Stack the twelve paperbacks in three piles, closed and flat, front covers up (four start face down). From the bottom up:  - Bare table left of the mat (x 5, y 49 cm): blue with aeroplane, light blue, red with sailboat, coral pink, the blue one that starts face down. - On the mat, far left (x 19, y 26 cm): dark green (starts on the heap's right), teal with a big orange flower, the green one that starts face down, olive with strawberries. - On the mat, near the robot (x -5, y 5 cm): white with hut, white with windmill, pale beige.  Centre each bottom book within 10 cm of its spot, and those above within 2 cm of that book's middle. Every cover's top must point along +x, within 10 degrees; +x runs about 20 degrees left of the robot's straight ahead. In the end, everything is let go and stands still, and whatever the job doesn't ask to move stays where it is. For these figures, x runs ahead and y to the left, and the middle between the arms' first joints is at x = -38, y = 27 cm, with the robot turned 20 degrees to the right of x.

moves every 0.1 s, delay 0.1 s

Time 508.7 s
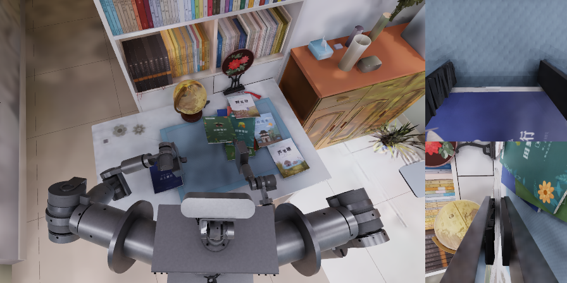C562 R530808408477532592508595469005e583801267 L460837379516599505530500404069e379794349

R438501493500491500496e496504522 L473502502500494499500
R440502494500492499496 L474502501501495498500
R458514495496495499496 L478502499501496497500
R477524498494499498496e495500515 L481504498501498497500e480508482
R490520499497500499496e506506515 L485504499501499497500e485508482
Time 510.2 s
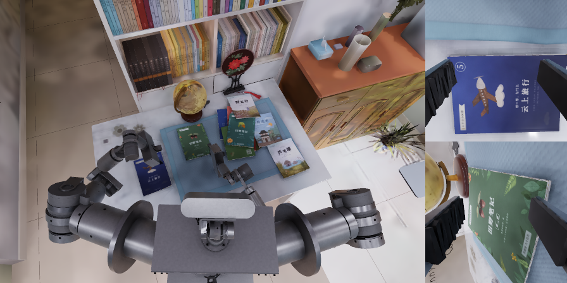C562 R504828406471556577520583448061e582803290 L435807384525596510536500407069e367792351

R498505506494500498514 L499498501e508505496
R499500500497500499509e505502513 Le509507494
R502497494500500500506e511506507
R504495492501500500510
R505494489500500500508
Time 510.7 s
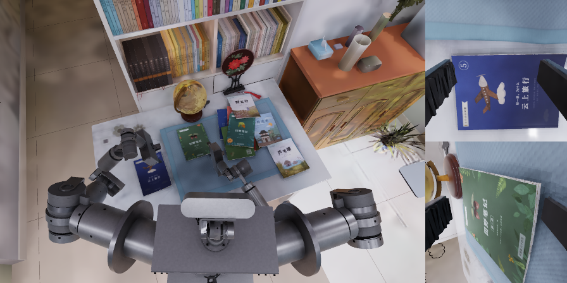C562 R504827404471559575521581445083e585805293 L435807384525596510536500407069e369793350

R505487488503500501510
R505482488505500502508e516508495 Le508505496
R504481488507500504506e520510497 Le510506495
R504480491510500504500
R503491494505500502500
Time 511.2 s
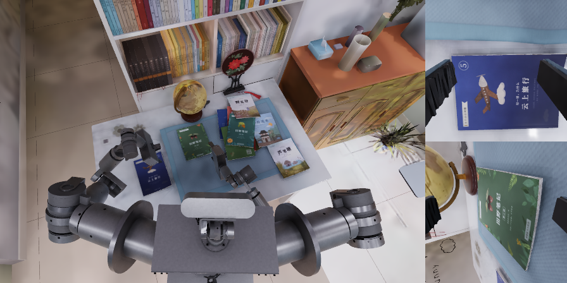C562 R506817398469548582517588455095e590807290 L435807384525596510536500407069e370794350

R501500498
hold
hold
hold
hold
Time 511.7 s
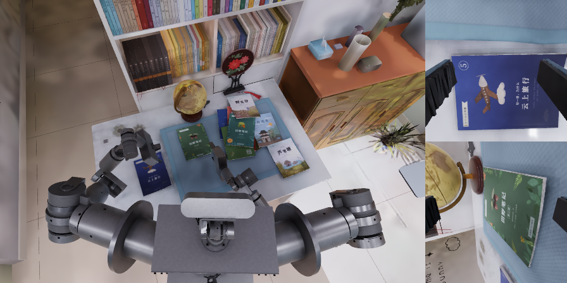C562 R507817398468548582516588455095e593808291 L435806384526596509537499407069e370795347

hold
R507497509 L500499500497496496500
R513494517 L499499500495493492500
R524490533 L497498499490486486500
R534487547 L495498498484479481500
R539490553501501499500 L494498499483478480500e502519471
R540495553500502499500 L494498499483478480500e505520469
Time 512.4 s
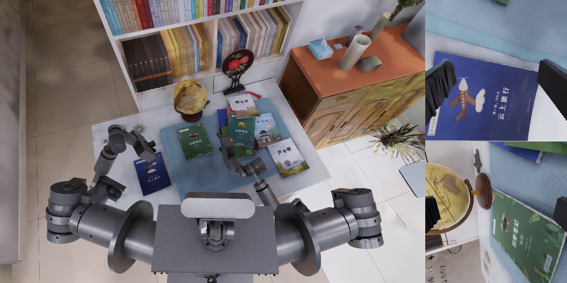C562 R523813420469548582516588455095e600809305 L433805384554584500559462429069e369802337

R541498554 L496497498483477479500
R541499554500502499500 L495497498483477479500
R541499554499503499500 L494498498483478479500
R540498554 L494498499483478479500
R541497554500502499500 L494499499482477479500
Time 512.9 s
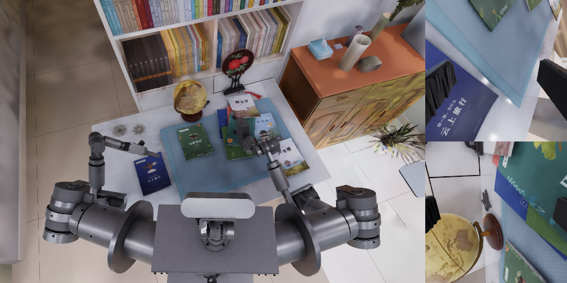C562 R543813446471550582516587453095e610806324 L430803384580559505558424471069e372810319

R541499553499503499500e513487533 L494498499482477479500
R540498554e512485532 L494498498483478479500
R540498553499502500500 L495498498484479480500
R540500553 L496499499488485486500
R540500553500502499500 L497500499492491491500
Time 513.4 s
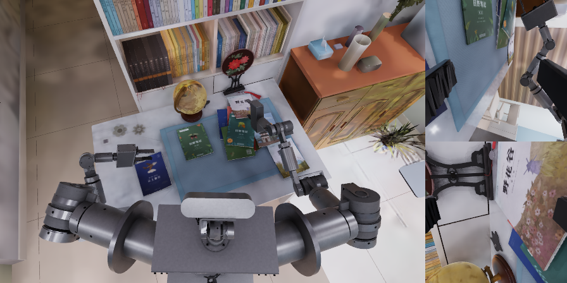C562 R568814477475552582514586450095e620796344 L427802383591531527527405517069e381815299

R540505551 L499499499497496495500
R537510550
R528507537
R517504522 Le493500497
R508503511 Le493500497
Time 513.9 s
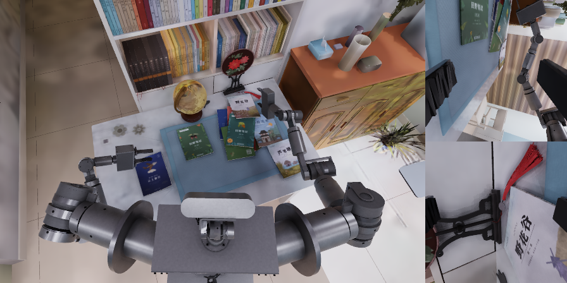C562 R582818496476552582514586450095e625788356 L427802383592528528524405518069e384816295

R502500503
hold
hold
hold
hold
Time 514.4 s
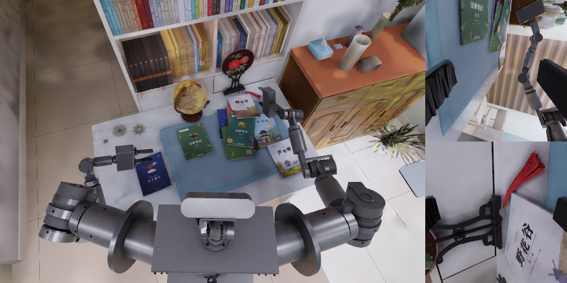C562 R583818497476552582514586450095e626786357 L427802383592529528524405519069e382816295

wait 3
R500504499
R499509499
R498515499
R498518500
R499515499
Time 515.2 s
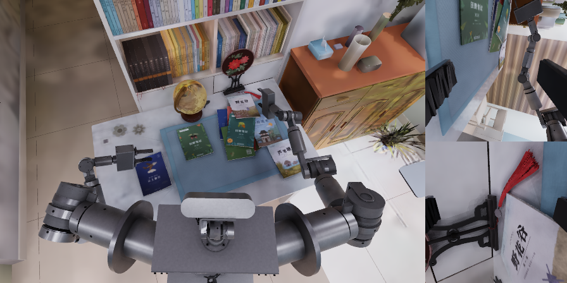C562 R582823497476551582514586451095e625787357 L427802383592529528524405519069e382816295

R499511499
R499507500
hold
R496500499
R493500498
